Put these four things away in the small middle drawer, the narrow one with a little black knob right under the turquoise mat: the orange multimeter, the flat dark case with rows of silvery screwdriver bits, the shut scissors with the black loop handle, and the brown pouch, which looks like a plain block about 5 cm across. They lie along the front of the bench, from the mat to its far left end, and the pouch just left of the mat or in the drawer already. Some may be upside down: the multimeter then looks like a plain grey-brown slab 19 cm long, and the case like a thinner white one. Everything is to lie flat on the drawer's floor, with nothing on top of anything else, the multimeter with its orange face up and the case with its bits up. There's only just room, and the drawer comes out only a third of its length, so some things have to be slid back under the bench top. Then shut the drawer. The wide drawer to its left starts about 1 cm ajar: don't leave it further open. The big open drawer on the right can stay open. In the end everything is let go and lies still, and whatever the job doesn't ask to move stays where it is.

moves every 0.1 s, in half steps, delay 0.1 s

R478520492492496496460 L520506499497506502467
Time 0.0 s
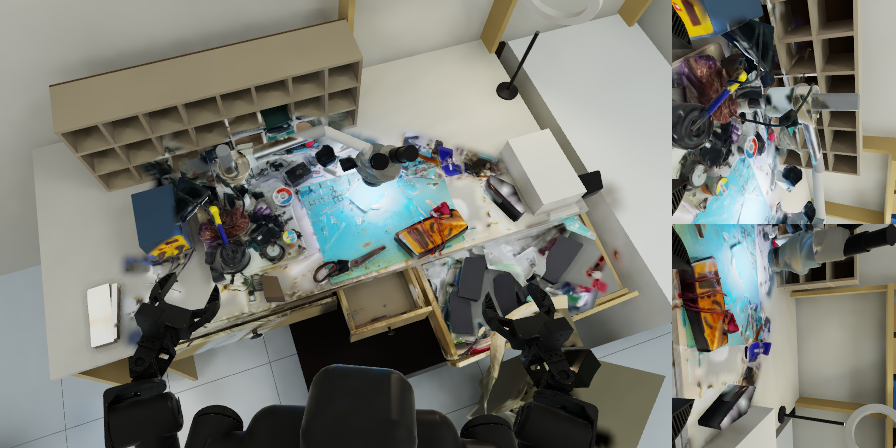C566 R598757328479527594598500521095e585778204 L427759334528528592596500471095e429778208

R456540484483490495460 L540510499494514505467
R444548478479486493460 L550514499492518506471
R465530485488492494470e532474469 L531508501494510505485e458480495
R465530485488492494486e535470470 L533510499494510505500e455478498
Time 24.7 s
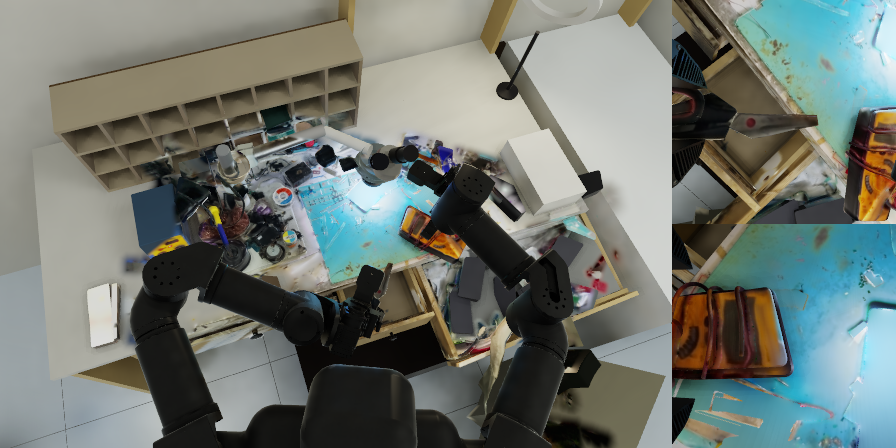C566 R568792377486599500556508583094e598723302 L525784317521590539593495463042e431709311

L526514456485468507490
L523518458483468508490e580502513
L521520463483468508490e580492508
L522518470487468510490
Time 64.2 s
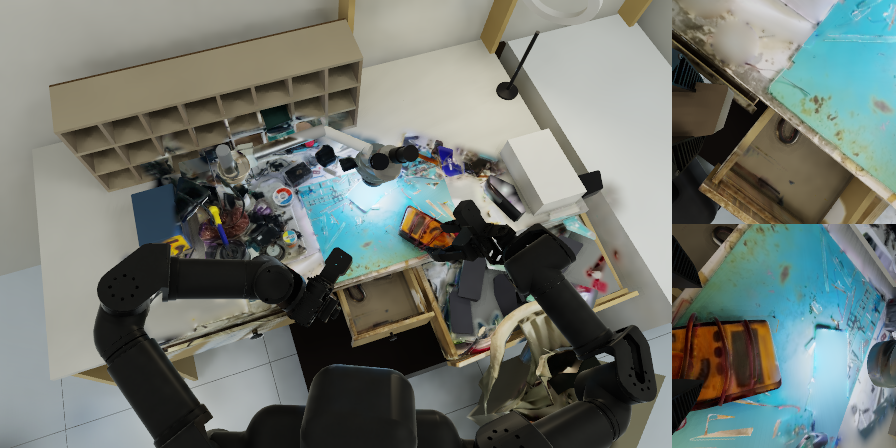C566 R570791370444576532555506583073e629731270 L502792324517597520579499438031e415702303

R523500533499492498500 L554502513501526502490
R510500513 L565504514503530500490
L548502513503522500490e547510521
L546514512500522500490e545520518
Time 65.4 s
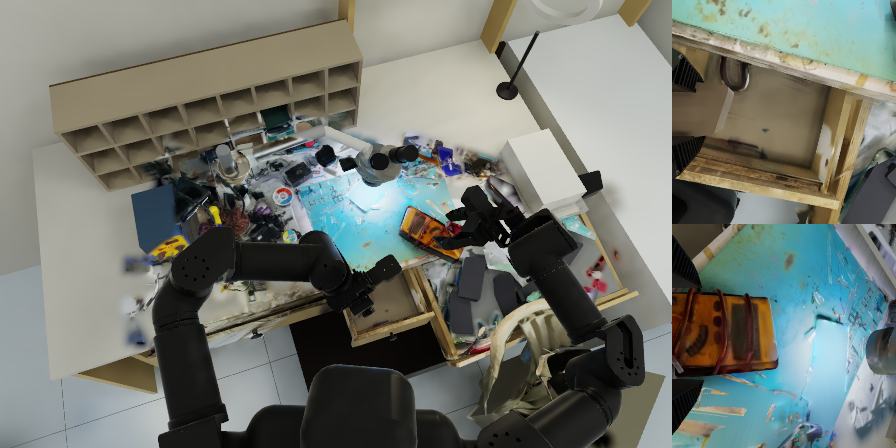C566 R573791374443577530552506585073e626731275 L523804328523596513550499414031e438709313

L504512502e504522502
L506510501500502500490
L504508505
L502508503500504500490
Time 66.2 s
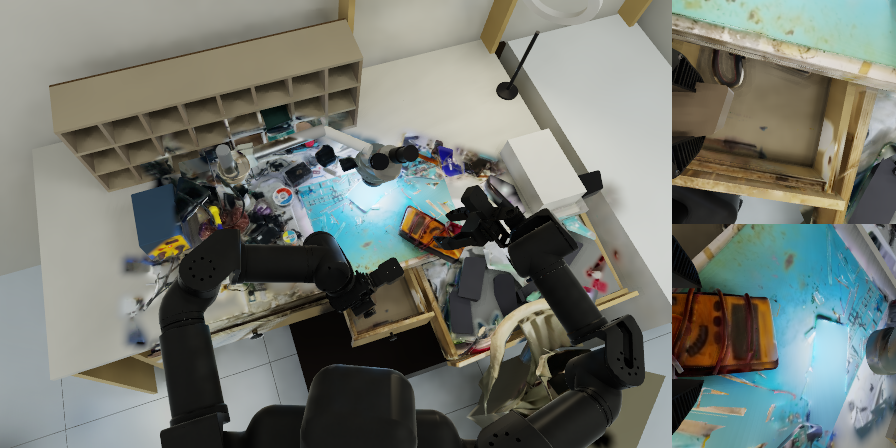C566 R573791374443577530552506585073e626731275 L525808328523597512547500412031e440713313

hold
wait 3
R487520506500500500522 L498528501
R476540512500500500522 L498558501
R472552510498500501517 L498570494
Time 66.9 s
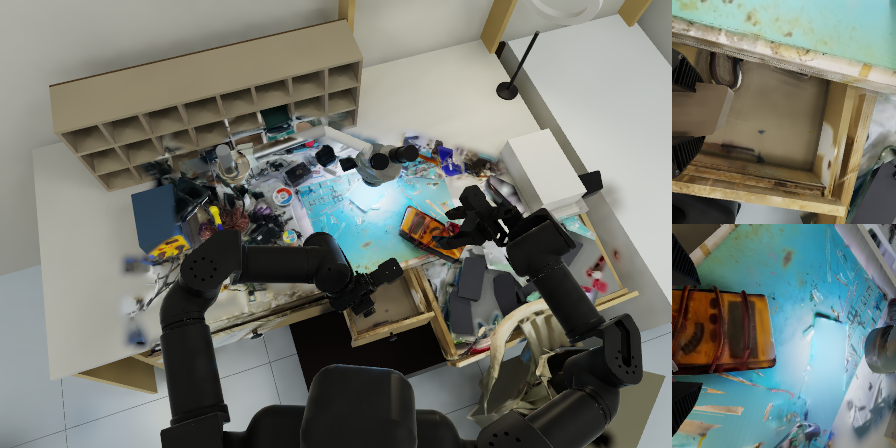C566 R570794376443576530552506585087e625732277 L525813329523596513547501412031e441716313

R479546509497500500507 L499562496
R485534507 L500546497e501544494
R484526505 L499538496e498542494
R487524506 L499530496
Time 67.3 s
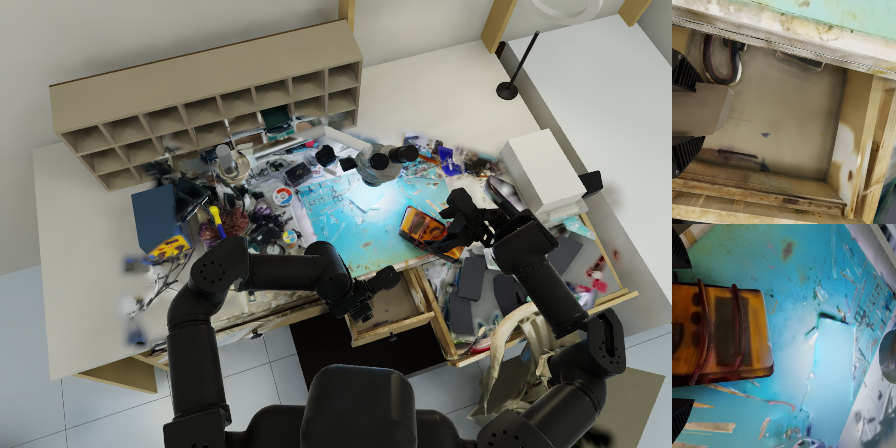C566 R567800378443577529552506585095e621736280 L525824328523597513547500412031e442723312

R487522506 L496526498
R491520505 L497520500
R496514501 L499514498
R499508498 L499512498
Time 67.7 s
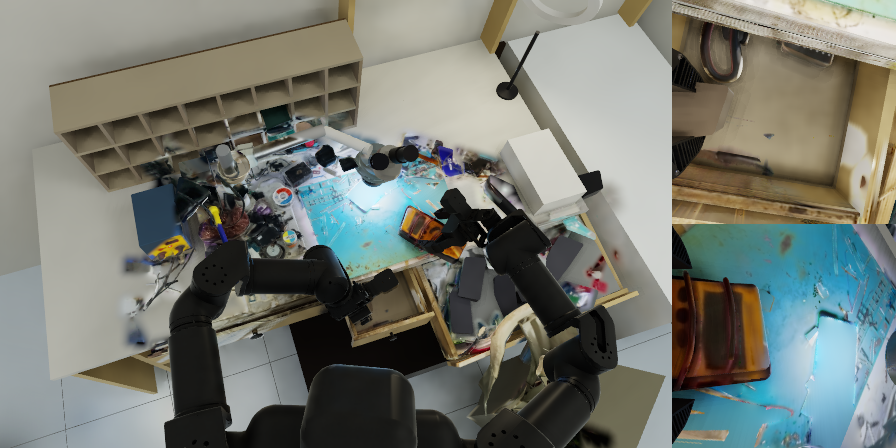C566 R564803379443577529552507585095e619737281 L524828328523597512547500412031e441727312

R502504499 L499512498
R500504500 L498512497e493520495
L496512498e493520495
L496512498
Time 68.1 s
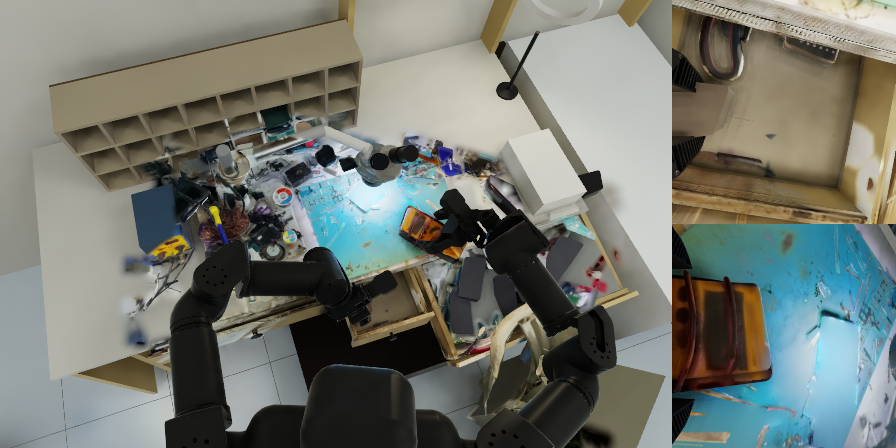C566 R564804379443577529552507585095e619738281 L523830327523597512547500412031e441729311

L497508500
hold
hold
hold
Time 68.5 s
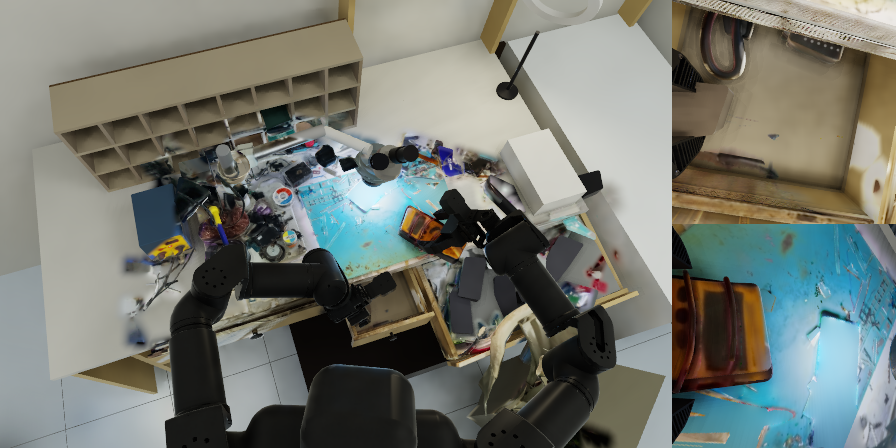C566 R564804379443577529552507585095e619738281 L523831327523597512547500412031e441730311

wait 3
R500500500500500500460 L498500501500500500522
R500500500500500500460 L498500501500500500522
R500500500500500500460 L500500500500500500519
R499500498500500500460 L498500501500500500508
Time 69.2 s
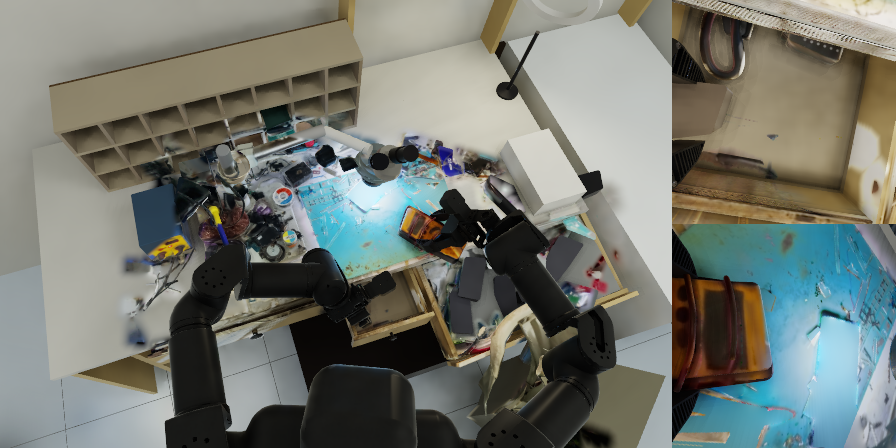C566 R564804379443577529552507585085e619738281 L524831328524596512547500412049e441730311

R499500498500500500460
R500500500500500500460
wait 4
L497470500
L497440500
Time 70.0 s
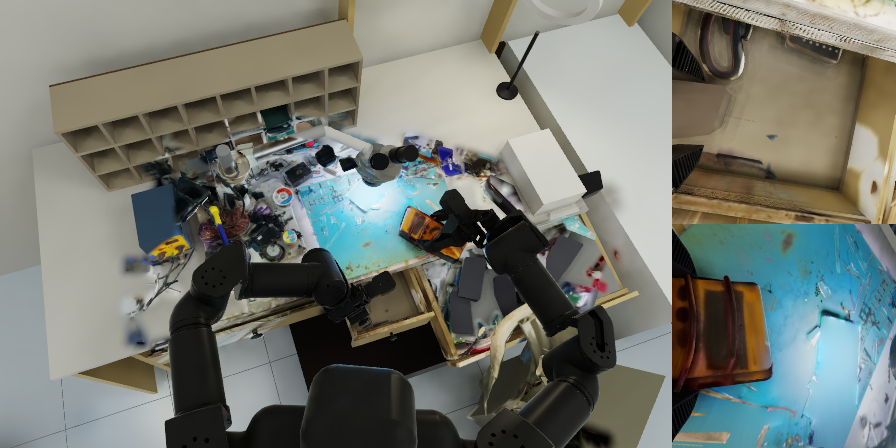C566 R564804379443577529552506585085e619738281 L523829327523597512547499412051e440729311

L500436503
R495470484498504497490 L497422502505498496500
R491438469493508495490 L486406498505494493500
R481436457494512492490 L475412497507488489500e429486482
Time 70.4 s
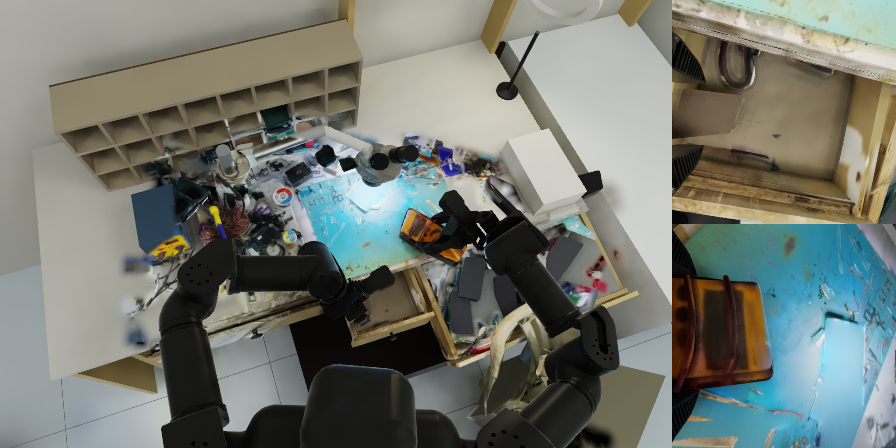C566 R564801374446580527556509583085e621736280 L520814327523596513549500413051e433723310

R475452453495514491490 L465428495508486488500e420500474
R471472441491514489490 L462442484506484488500
R481480464495508494490 L481460489503490490500
R479476463495508494490 L477462490505490491500
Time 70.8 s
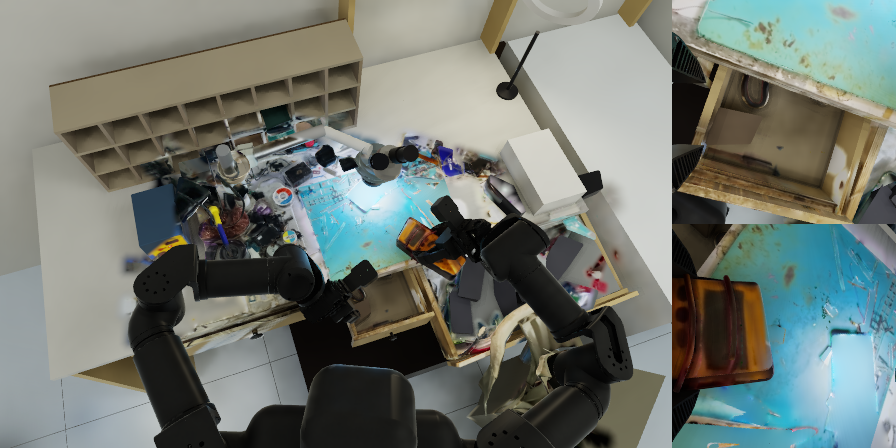C566 R560795364454585528564509576085e622735278 L512803326527594520558501419051e418721305

R481478451491516489490 L464452490508486488500
R469474442490516490490 L454446488510482487500
R479478468496510495490 L474462490508488491500
R481478467495510497490 L472466487508490491500
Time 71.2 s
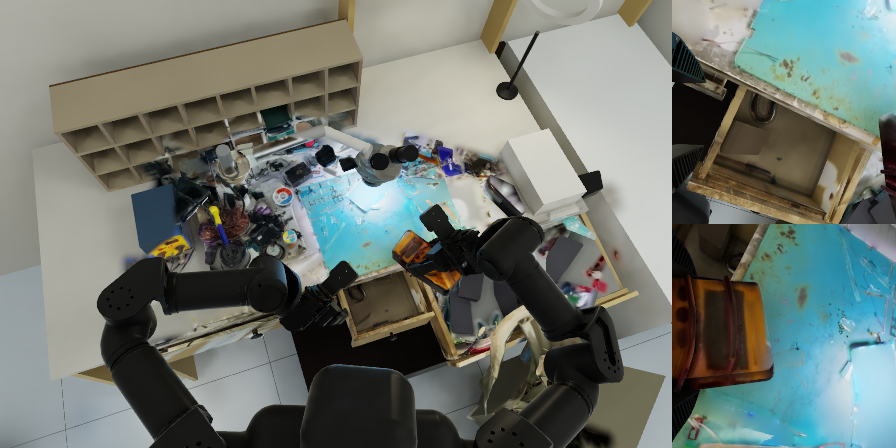C566 R557793354464590526572509568085e620737280 L503795324531591529566501425051e405720297

R483478450490516490490e498480514 L459460487511484488500
R477476439488518489490 L448456486513480487500e426508426
R490480462493514491490 L473472486508490491500e456510451
R494490457488516489490e517450505 L470472485508490491500
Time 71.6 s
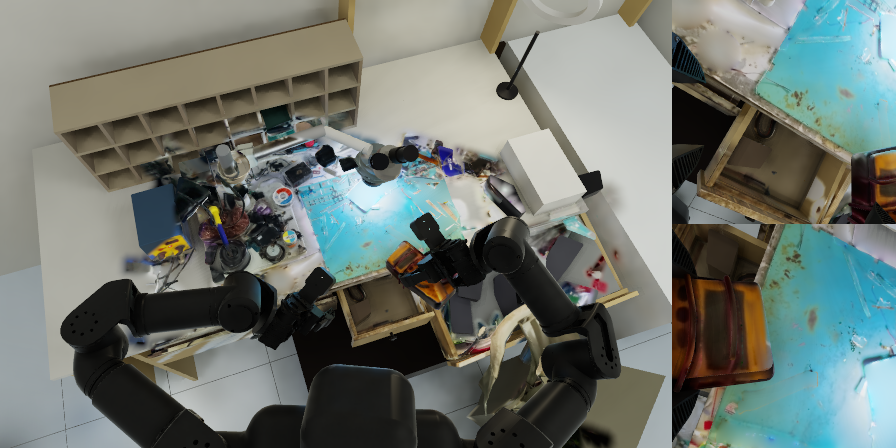C566 R553790344471593523579509561085e620735281 L494788322533586539574502433051e393720285

R489494455489520486490e515450503 L456462486511484488500
R487498449488518484490 L443458484514480486500
R485506453487516487490 L447458481514482486500
R489514463490516487490 L454464481511484488500
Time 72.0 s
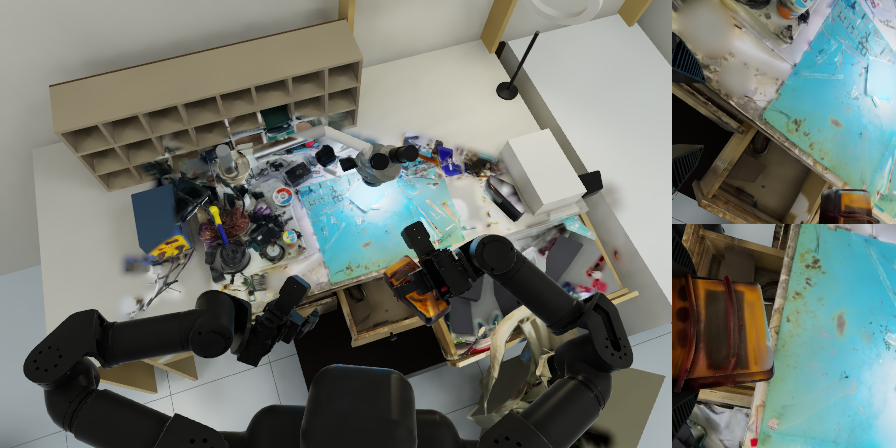C566 R550790334483597517587507548085e621729282 L483781319534579551582502443051e384718269

R491514469493512491490 L463468486510486490500
R488508476492508493490 L470474488508488491500
R493502488496506495490 L484484492506492495500
R493506491496506495490e499478508 L498492497
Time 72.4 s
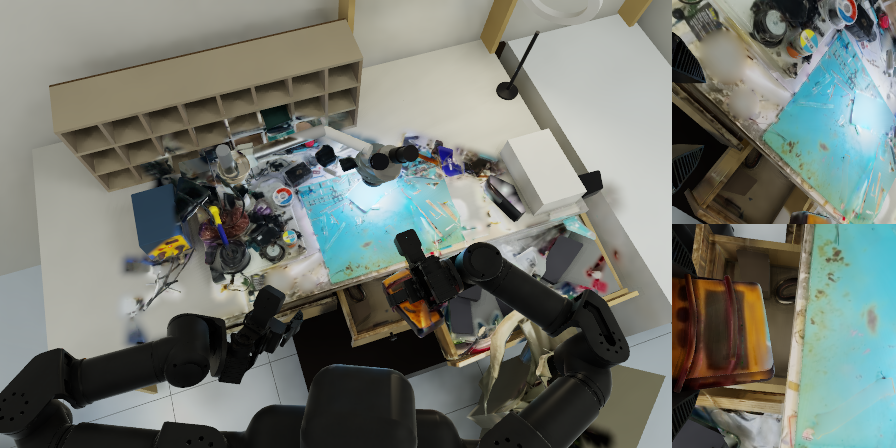C566 R549793329490599513591504541085e621728283 L476776317533574558587501450051e378716255

R493510488496508495490e497476510 L503496498
R497510487495508494490 L503496500
R497508490496506495490 L504496499
R495506494498504497490 L506498501
